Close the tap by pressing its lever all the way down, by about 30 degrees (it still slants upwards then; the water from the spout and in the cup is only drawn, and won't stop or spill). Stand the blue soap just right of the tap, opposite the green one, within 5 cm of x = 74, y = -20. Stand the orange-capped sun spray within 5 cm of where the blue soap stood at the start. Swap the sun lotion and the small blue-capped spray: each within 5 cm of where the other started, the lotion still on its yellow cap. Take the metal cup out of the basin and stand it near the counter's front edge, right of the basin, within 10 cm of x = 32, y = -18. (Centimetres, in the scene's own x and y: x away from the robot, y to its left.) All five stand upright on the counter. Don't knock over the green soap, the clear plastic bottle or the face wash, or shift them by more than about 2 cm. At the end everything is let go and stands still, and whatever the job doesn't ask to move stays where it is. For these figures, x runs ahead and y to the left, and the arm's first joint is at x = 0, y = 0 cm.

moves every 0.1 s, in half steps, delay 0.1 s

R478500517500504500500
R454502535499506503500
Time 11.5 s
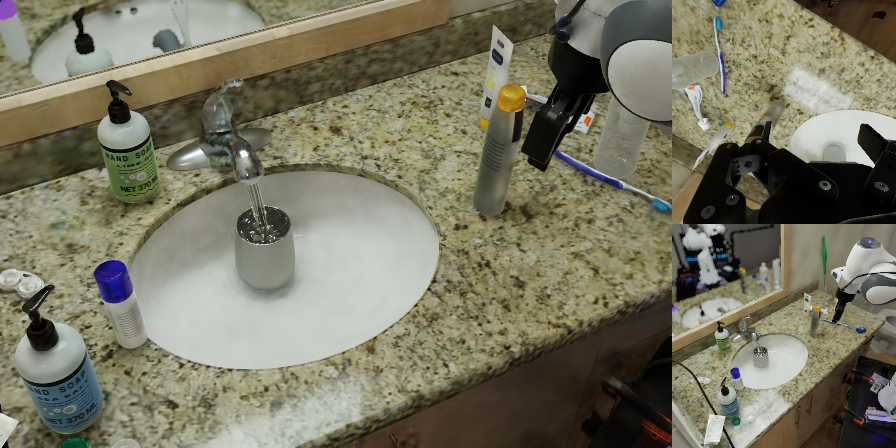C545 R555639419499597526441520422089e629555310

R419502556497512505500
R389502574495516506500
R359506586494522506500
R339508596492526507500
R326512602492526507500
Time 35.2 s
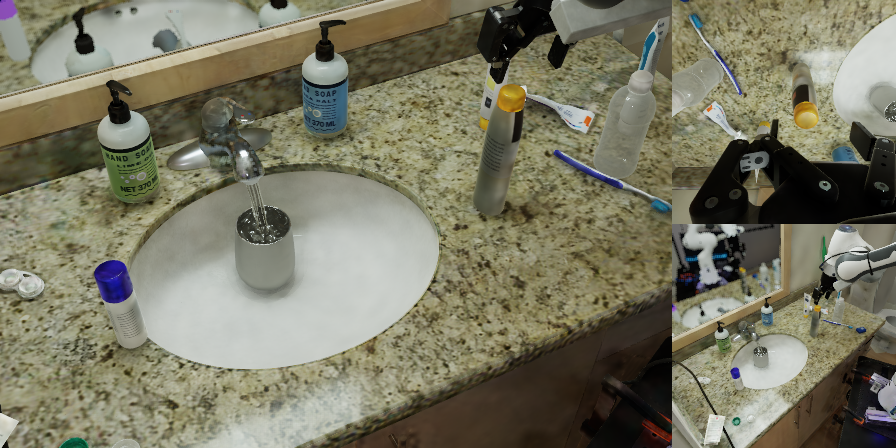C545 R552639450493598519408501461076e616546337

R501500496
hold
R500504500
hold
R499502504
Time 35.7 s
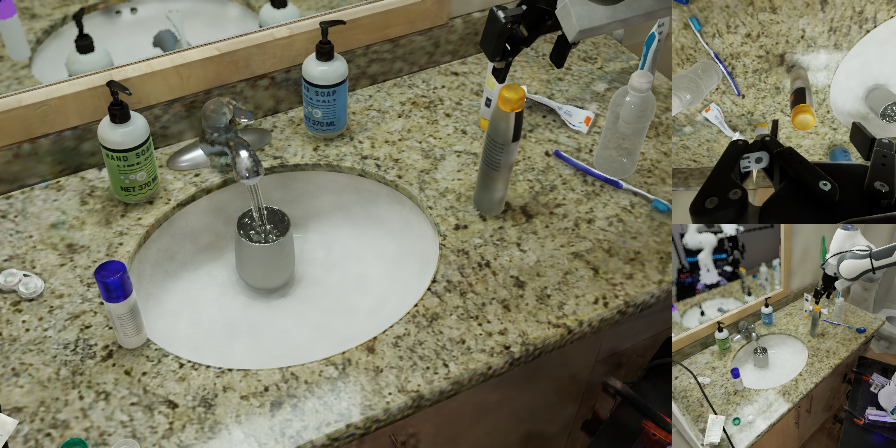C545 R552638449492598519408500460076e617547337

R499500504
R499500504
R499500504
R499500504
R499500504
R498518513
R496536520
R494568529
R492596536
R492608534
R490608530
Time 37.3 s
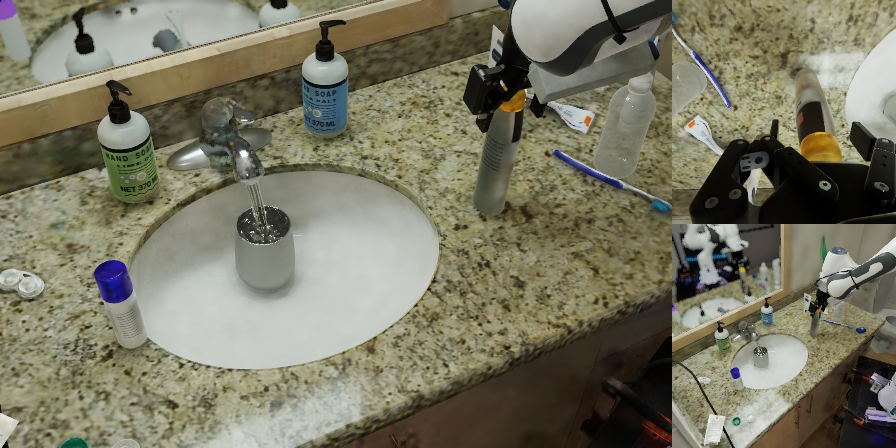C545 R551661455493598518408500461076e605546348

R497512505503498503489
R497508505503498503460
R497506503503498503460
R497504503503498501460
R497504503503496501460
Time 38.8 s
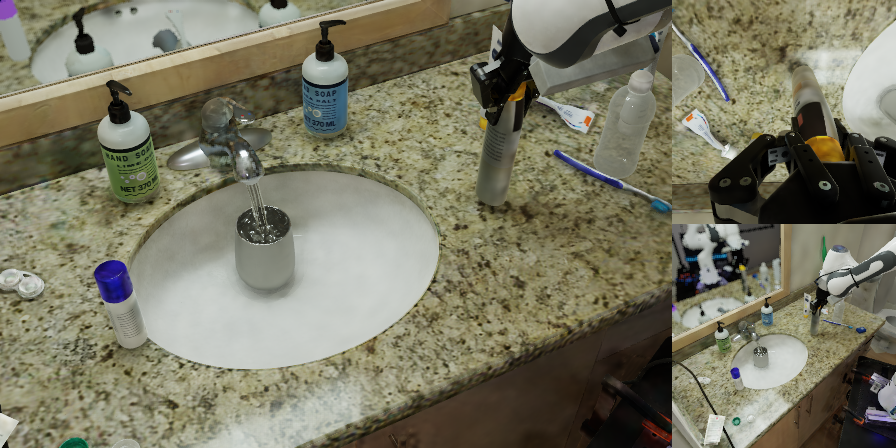C545 R550657456490598519408499460038e606546348

R506462498
R508472498
R508476500
R506474500
R506476500
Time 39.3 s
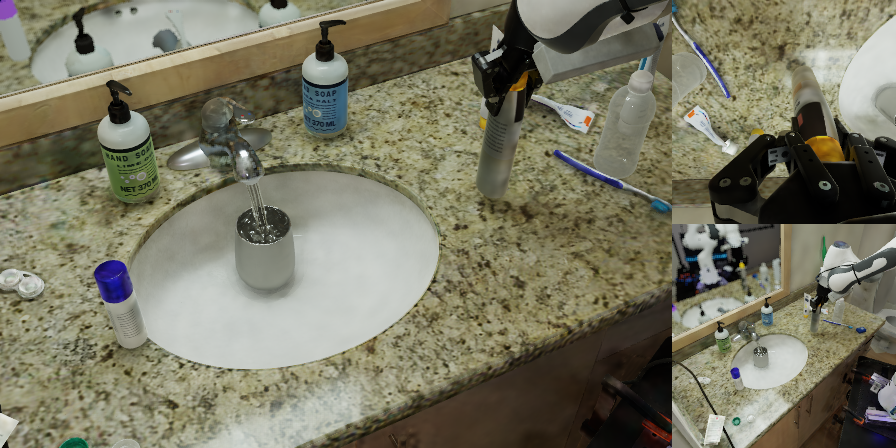C545 R550654455490598518409498459038e608546346

R504482501
R506490500
R504498501
R504502501
R503504501
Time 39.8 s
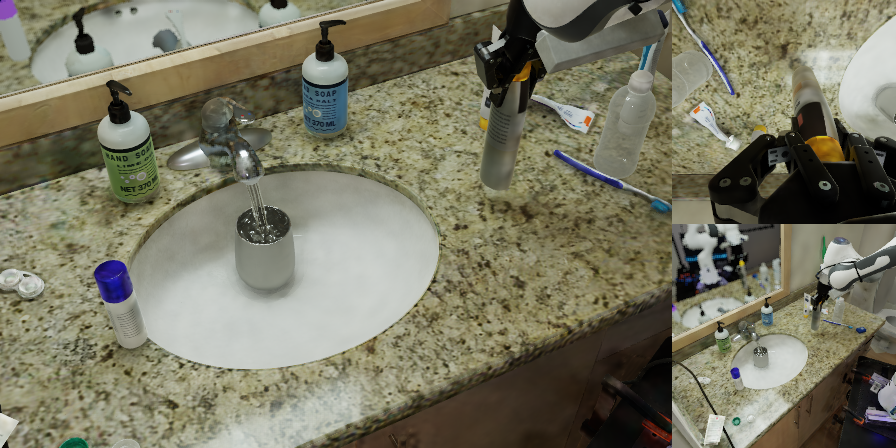C545 R550651456491598519409500459038e609546345

R500504500
R500504500
R498504501
R500504500
R500504500
R500504500
R500504500
R483504486500498500490
R466502471500494500490
R433500447500486500490
R409498430500482500490
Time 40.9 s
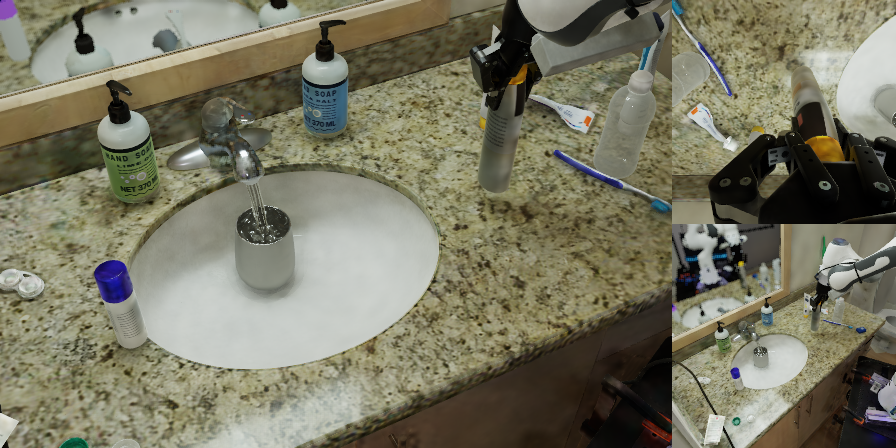C545 R548652454492598519409500458038e608546344

R382494409501476502490
R362490394501472502490
R353488384499468504490
R352486380499468504490
R355488377497470505490
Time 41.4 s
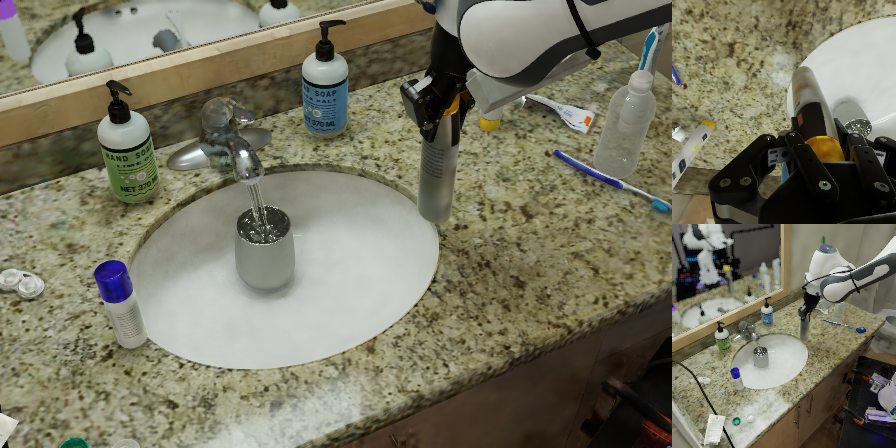C545 R525652438490598518417502444038e605545343

R357492377497470505490
R357494375495470504490
R355498375495470504490
R348498380495472504490
R341500384495472504490
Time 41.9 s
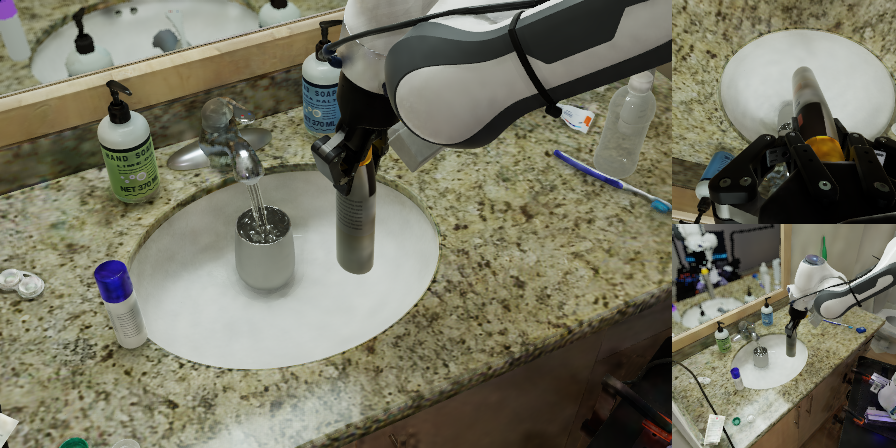C545 R499651414486598516431502428038e601545342

R332500391496470501490
R324500398496468501490
R315500404496468501490
R311500410494466502490
R306500420494464500490
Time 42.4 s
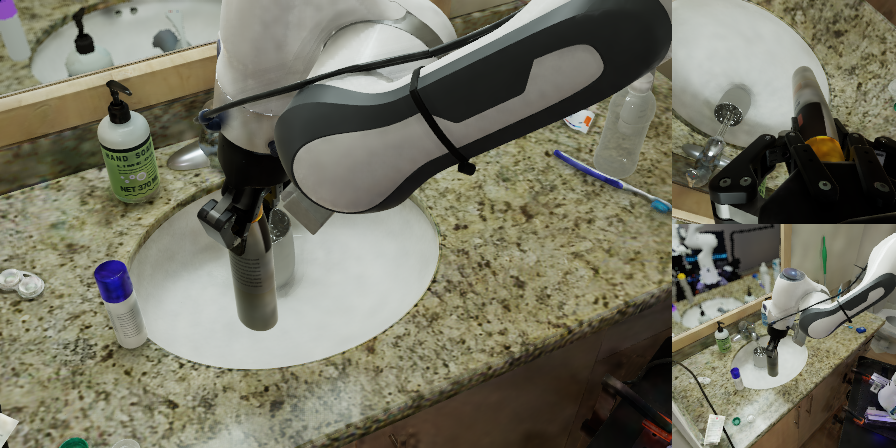C545 R471651393482598513446502416038e587547344

R302500427496460499490
R300504434496460499490
R303508438496458499490
R328518444495462497490
R355526451495466497490
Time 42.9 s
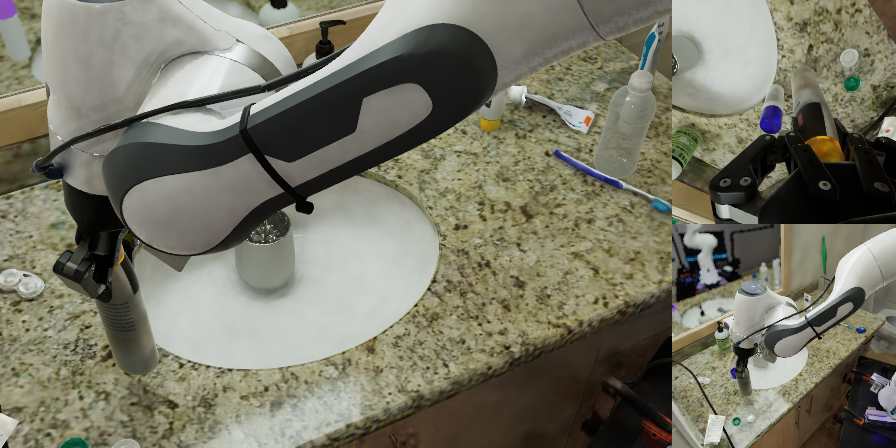C545 R439651379480598509466502406038e565554347

R399538464496474499490
R433544473496480499490
R463542482496486501490
R475534487497490503490
R480522489497492505490
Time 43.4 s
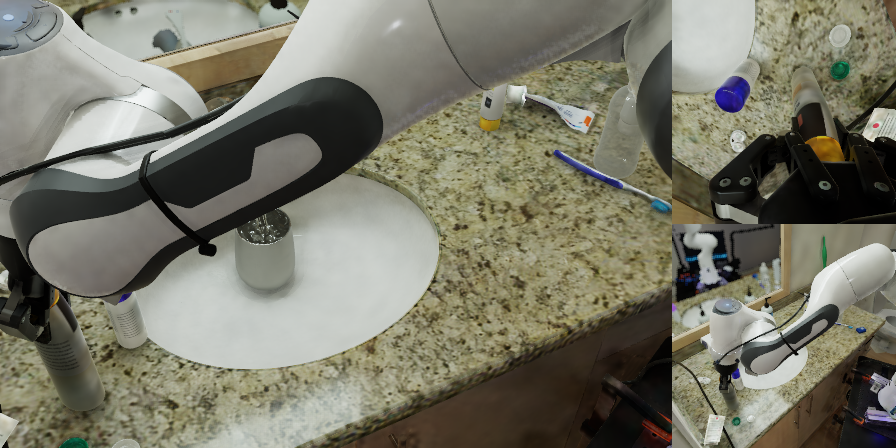C545 R426660374482598506478502403038e551562349

R480516489497494505490
R484508488497494505490
R484508488497494505490
R486508488497494505490
R486508490497494503490
R486508490497494503490
R486508490497496503490
R486508490
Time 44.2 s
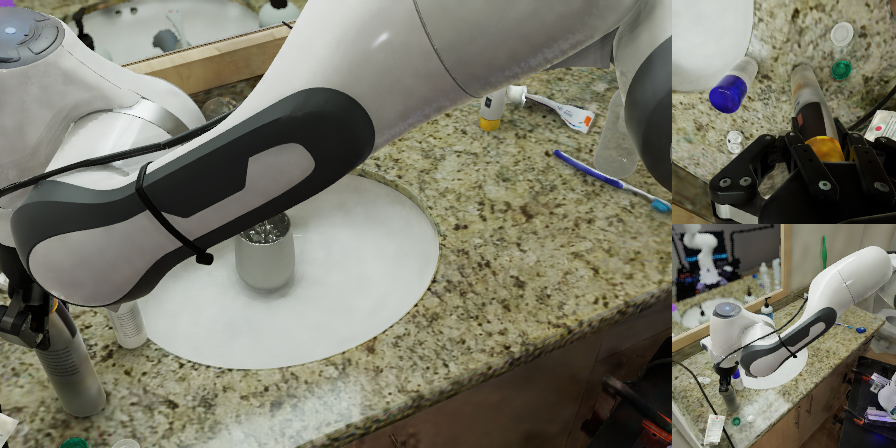C545 R425662373481598505479501402038e550563349

R489510493
R492510496
R497508497
R497508499
R500508500
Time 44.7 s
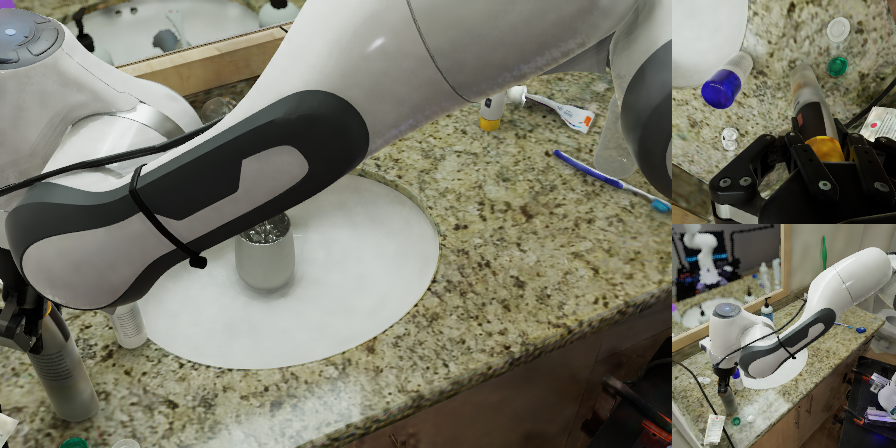C545 R423662372480598504480500402038e550563349

R500508500
R502508499
R502508499
R502508499
R502508499
R504508499
R504508499
R504506499
R504504499
R504504499500500500534
R504502499500500500534
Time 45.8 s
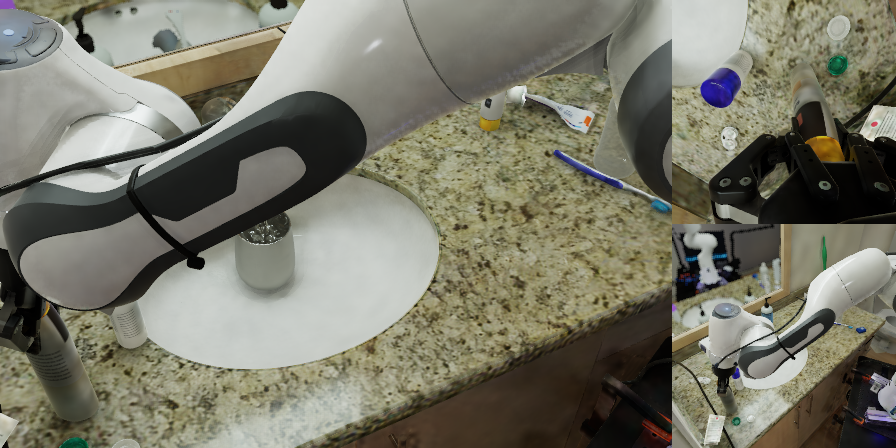C545 R423662372479598504480500402038e549564349

R504504499500500500534
R506498500500500500526
R513468502500500500517
R522446504500500500509
R533418506
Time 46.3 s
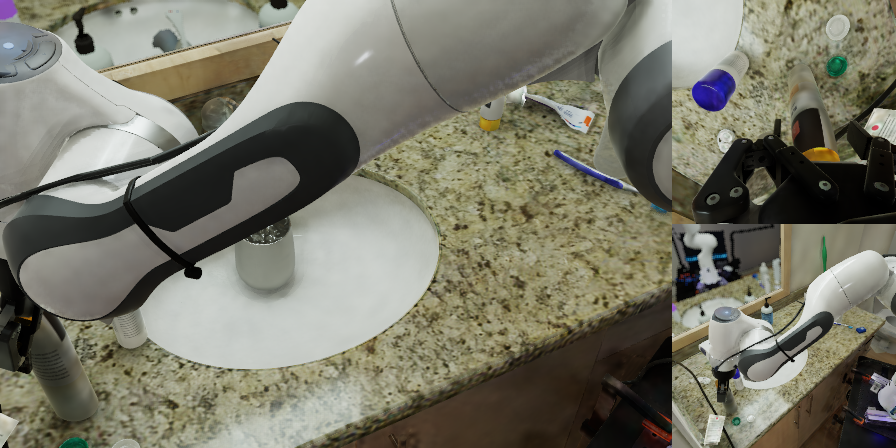C545 R422664371479598503480499402072e549564349

R545394509
R562396525501498496500
R573408540501496496500
R587442571500492494500
R597472596500486492500
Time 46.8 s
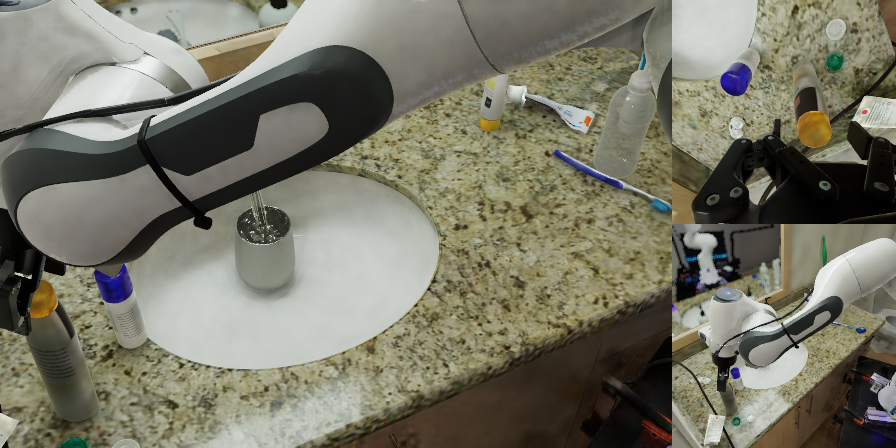C545 R426651375478598504482500402072e554560349

R589504606499484490500
R577524606499484490500
R559528582498488492500
R544526560498492494500
R528514531
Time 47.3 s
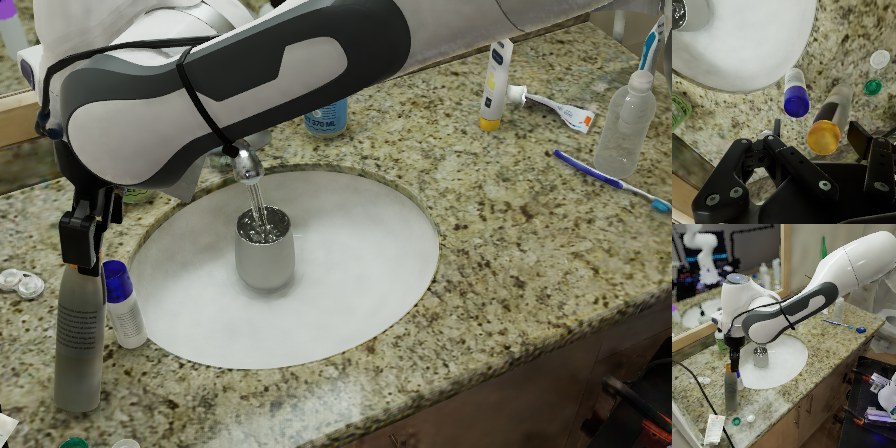C545 R436654394482598502490500400072e558559353

R519500513
R513490502
R513486500
R513484500
R513484500
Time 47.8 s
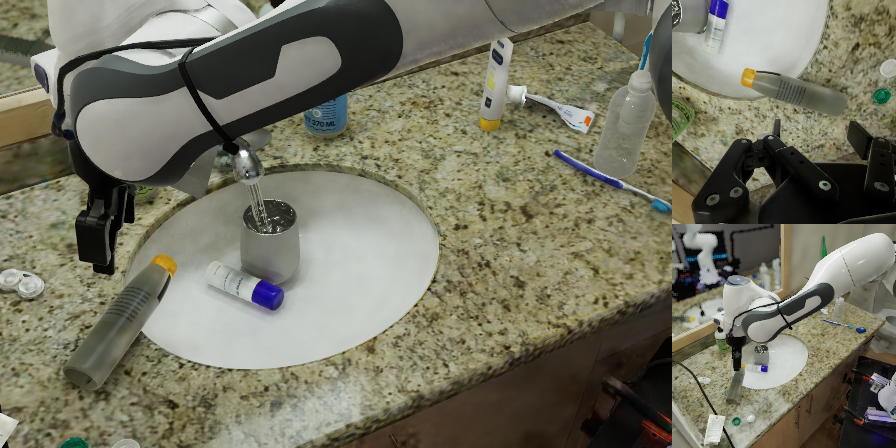C545 R438657396483599501492500400072e557560355

R513484500
R513486500
R513490500
R512494498
R510500499
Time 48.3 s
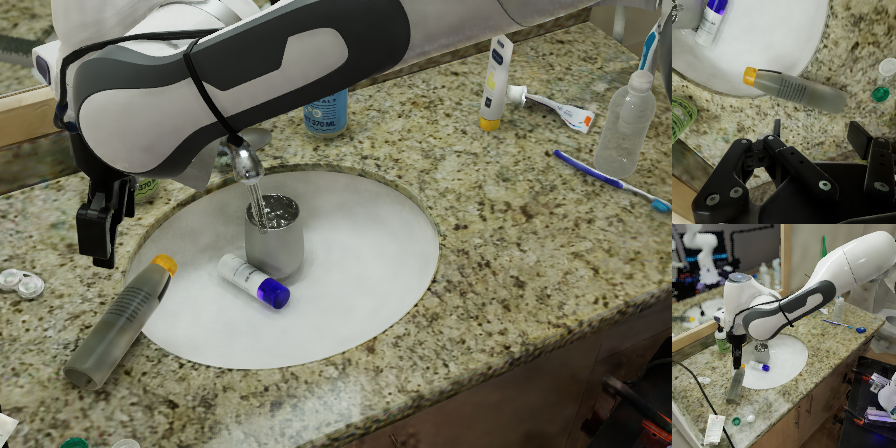C545 R438655397482598501491500400072e558559355

R506502498
R504502499
hold
hold
hold
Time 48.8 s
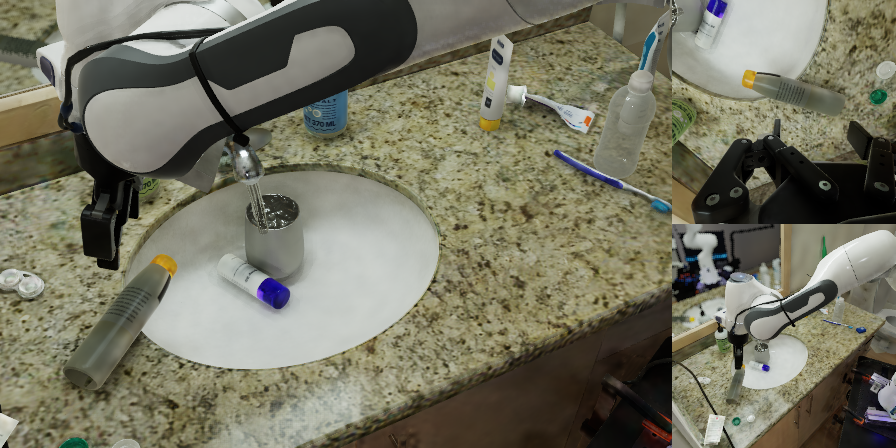C545 R440655396483599501492499400072e559558354

hold
R502502508503492503500
R502506512504484505500
R504510520507470510500
R501514525507462515500
R499520530507452521500
R497520530505446524500
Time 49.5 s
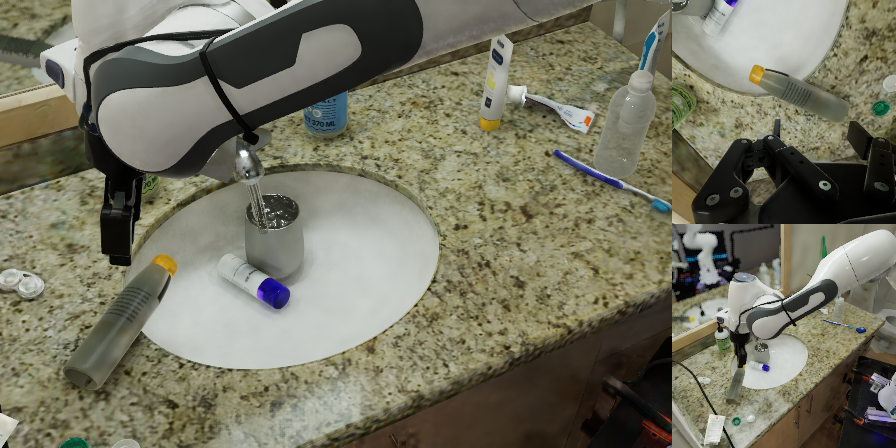C545 R441657399480598501507502400072e560558356

R492518528505442524500
R488514523503440524500
R482510516503440522500
R476508512501438523500
R472510511501436523500
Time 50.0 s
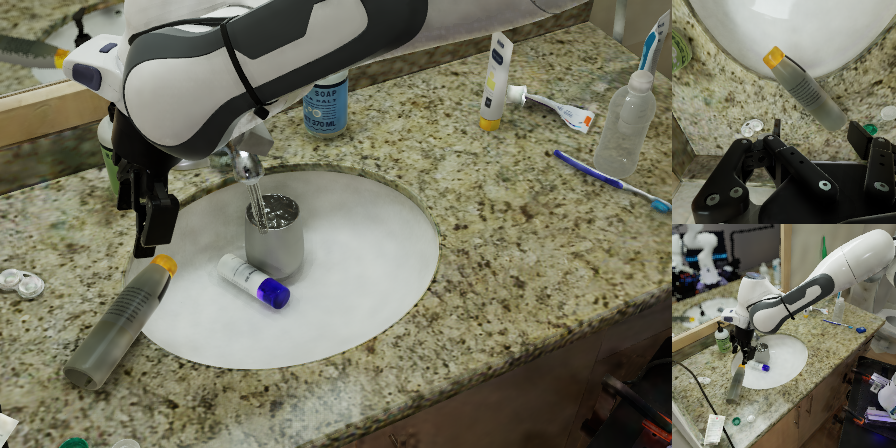C545 R441659404470595493544507411072e562558360

R468514512499434523500
R469518516494434523500
R468520518491434524500
R476534530485436526508
R483546541479438527508
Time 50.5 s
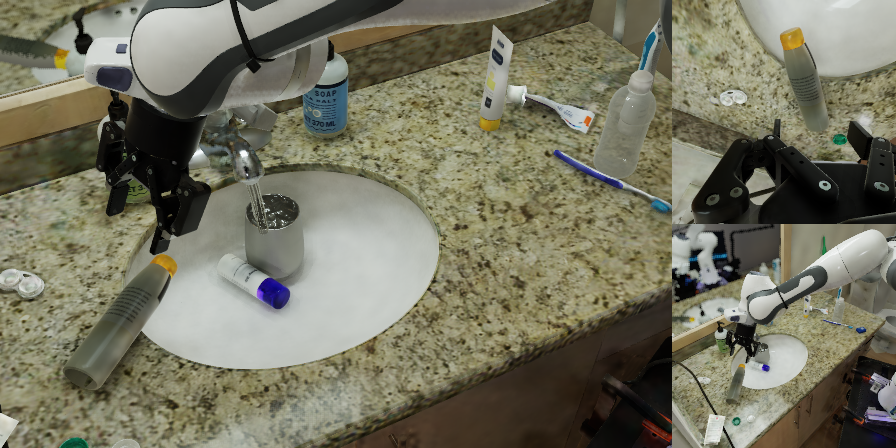C545 R441661405466591478577514437073e562560366

R492558549475446527509
R495562552473454527500
R493554544475466522500
R488544535479474519500
R479526519484484515500
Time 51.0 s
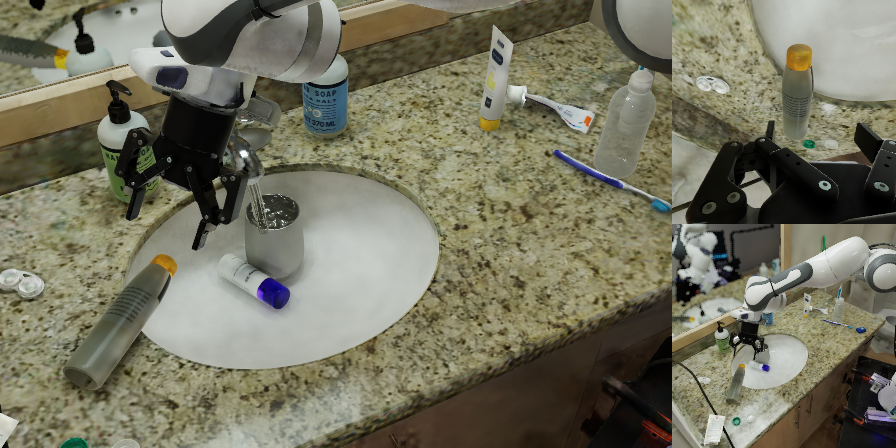C545 R447670412466583456591517463084e561568379

R471512509489492512500
R470504503492498509500
R471500503494500506500
R476500503495500504500
R479504507495502504500
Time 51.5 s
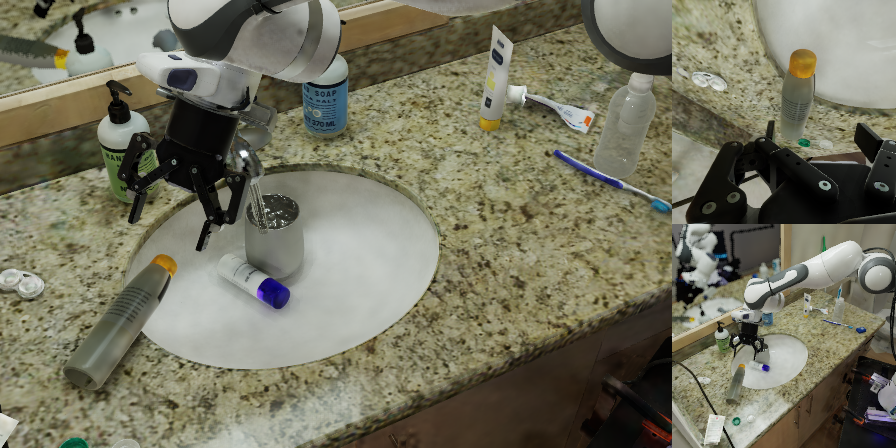C545 R446672413466580451592520467084e560573384

R481508506
R487508504
R492506502
R496502499
hold
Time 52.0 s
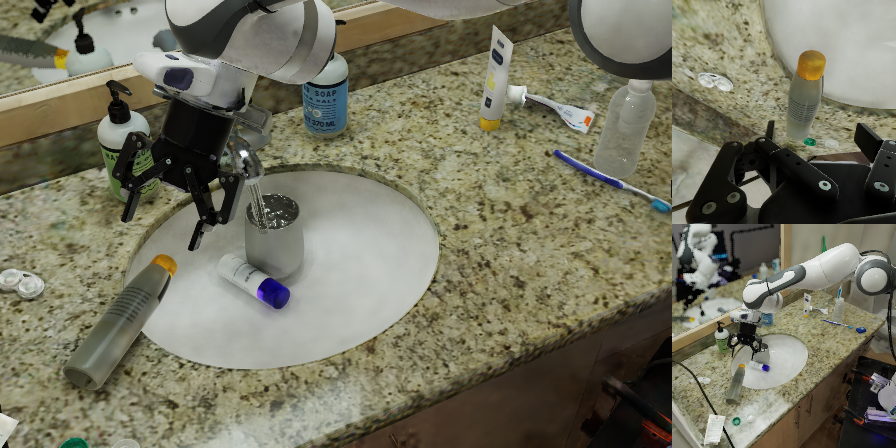C545 R444673414464578449592520466084e559575385

hold
hold
R504498501
R507500502
R507500502
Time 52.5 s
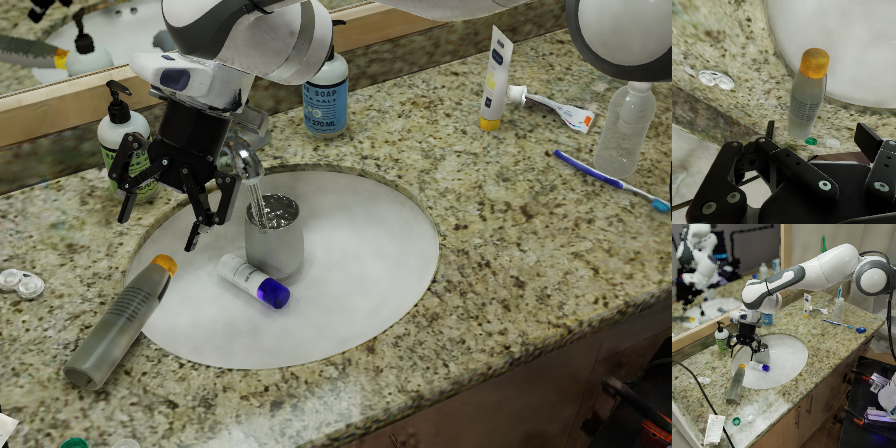C545 R443673413464578449592521466084e559575385

R506498500
R504498499
R504498499
R504498499
R504498499
R504498499
R503500497
R503500497
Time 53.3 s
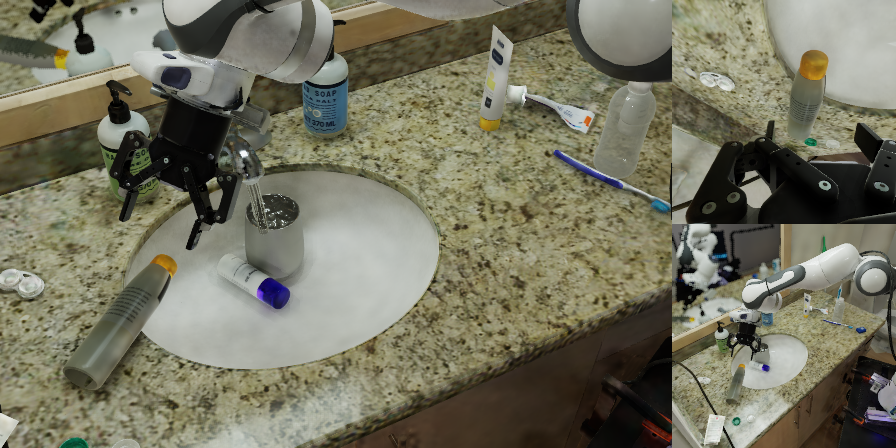C545 R443673414464578450592521466084e559575385

R503502497
R503502497
R504502499
hold
hold
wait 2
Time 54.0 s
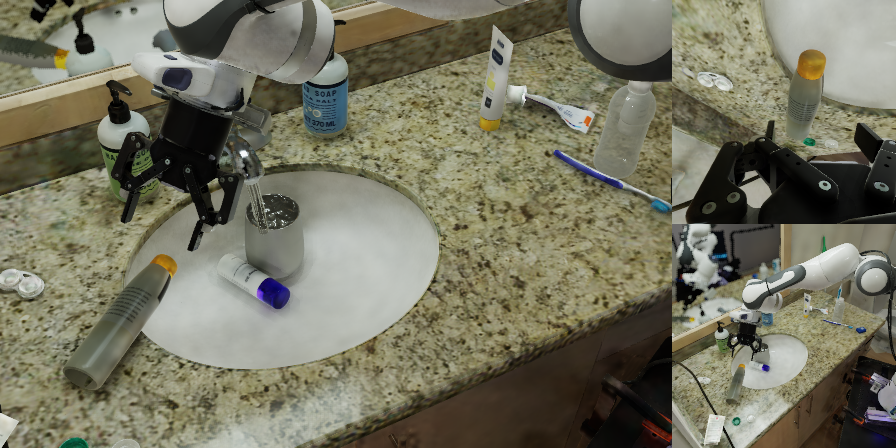C545 R444673413464579449592520466084e559575385

hold
R491514492
R484528482
R471554467498500501500
R457576455
R449588451
R445594452
R451578463
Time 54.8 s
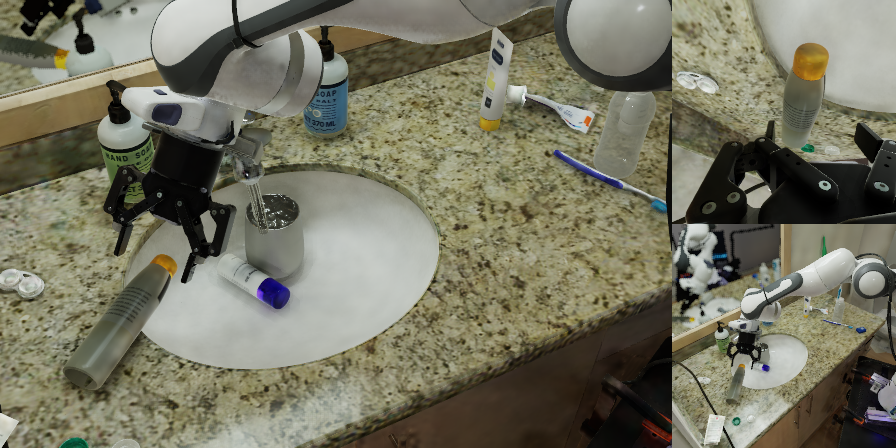C545 R441682406466579449593519467084e556577385

R458562473499504504500
R464540486500504506500
R471528494500502506500
R477518499500502506485
R479514500499502504485
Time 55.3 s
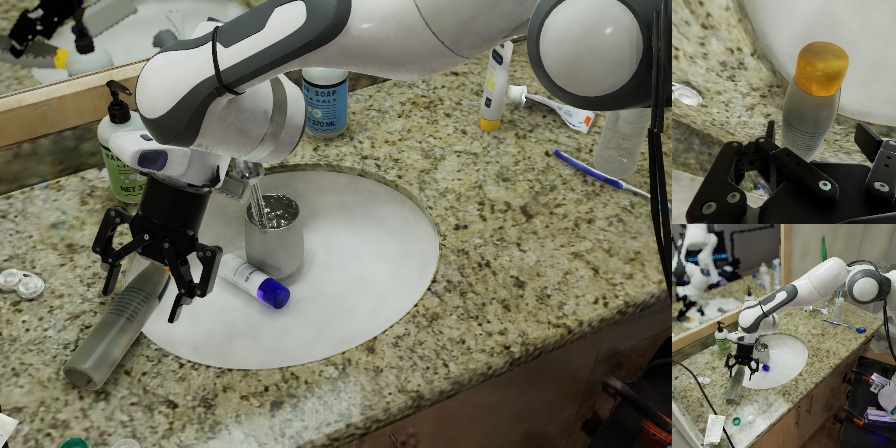C545 R437691401466579449592518466082e552581385

R479512500499502504460
R479510500499500504460
R479510500499500504460
R479510500499500504460
R482510502499500504460
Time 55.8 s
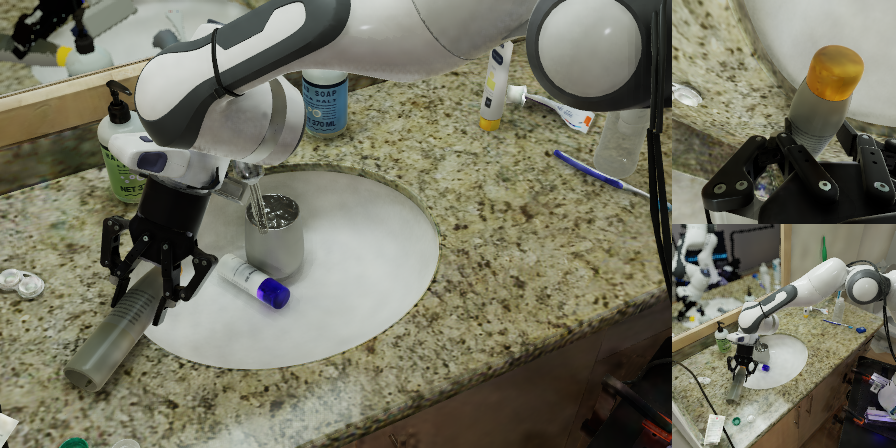C545 R437691401465579449592519466048e552581385

R484510503499500504460
R489500505499500504460
R494492506501500502460
R497472505
R499454504
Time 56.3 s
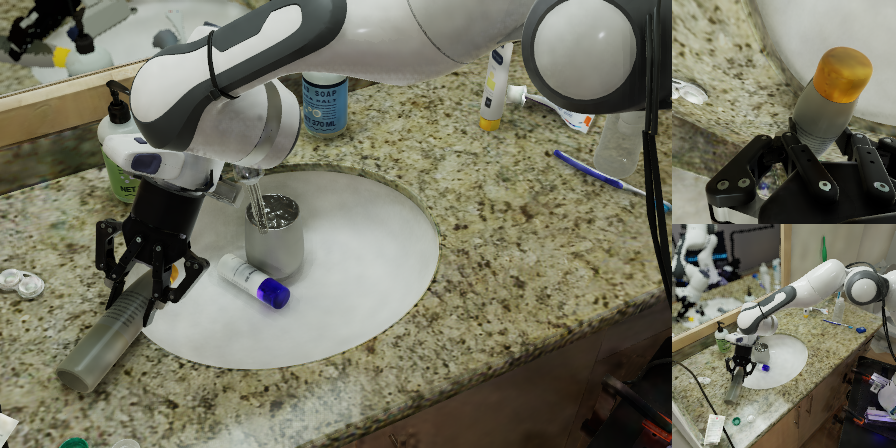C545 R434691400464578449592520466044e551582386

R501438504
R503424503
R511432501
R516444499
R520456498
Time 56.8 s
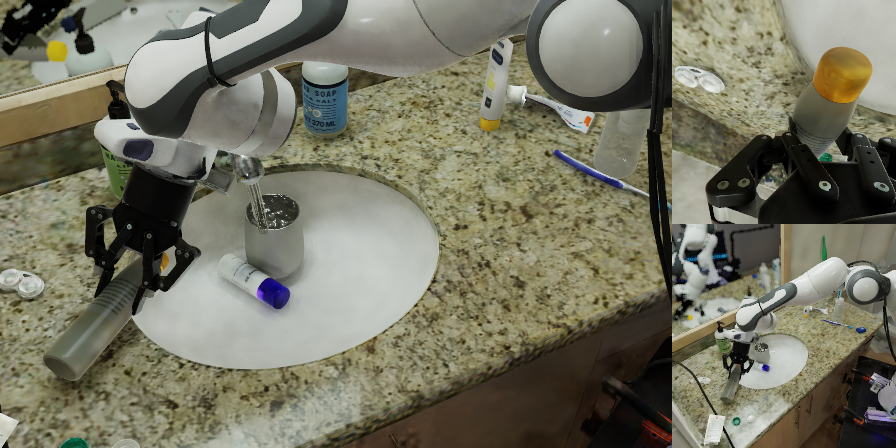C545 R432686401462578450591522465044e552581385

R522466495
R522470495
R522470495
R520472498
R516480497
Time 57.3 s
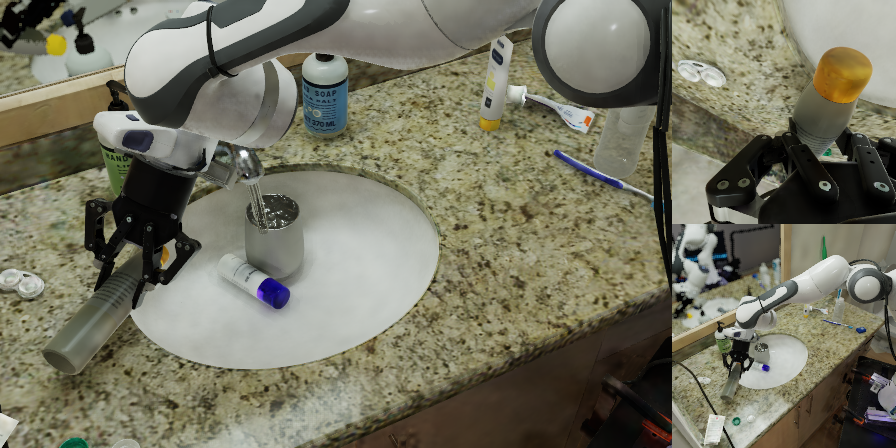C545 R433683401463577449591521465044e552580385

R513490496
R509502495
R507508496
R502508499
R499506503
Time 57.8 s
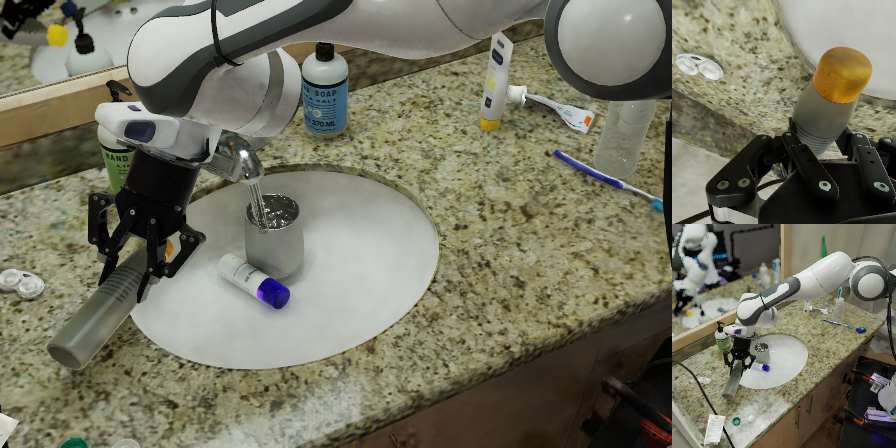C545 R435681401464578449592520466044e554578384

R497502505
R495500506
R495500504
R495500504
R494500502
R494500502
R494500502
R496500501
hold
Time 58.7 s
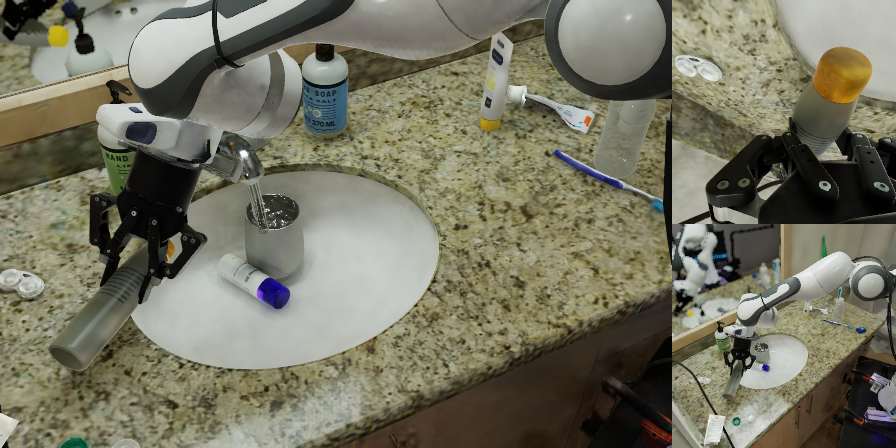C545 R435681401464578449592520466044e554578384

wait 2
R498480501
R497460499
R498432488511492496490
R501410475520484492490
R503398455535474485490
R502398439547466481490
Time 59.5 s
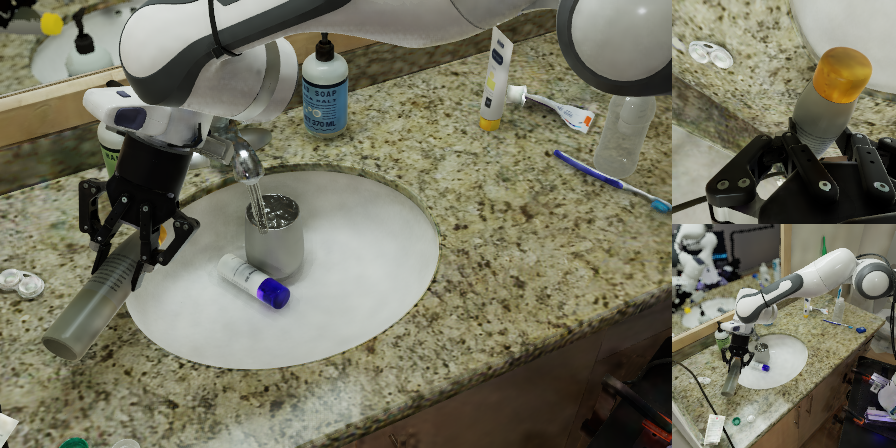C545 R434674400466582453593522471044e555575380

R501410430557462480490
R504426432563462480490
R507450441566464482490
R510472451569466485490
R515498462569468487490
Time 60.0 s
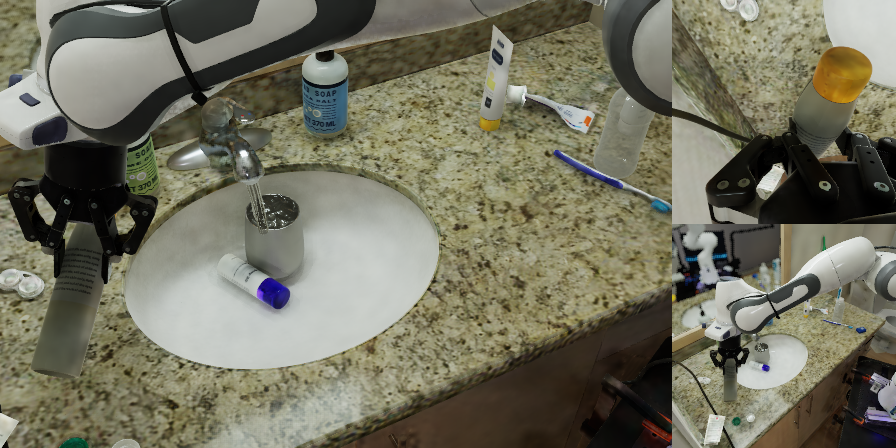C545 R431658387483597482598518503044e554566366

R514516471570470491490
R512528477572472496490
R509534481571470501490
R509526482569468506490
R510516484566466509490
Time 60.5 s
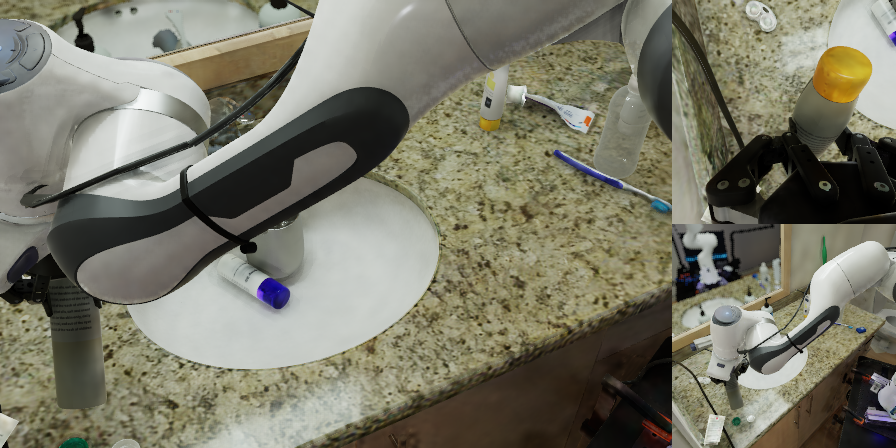C545 R430662380486596525595506530044e553562354

R510500486561464515490
R511486488558462518490
R509478489552460519490
R509472489546462521490
R510474491540464521490
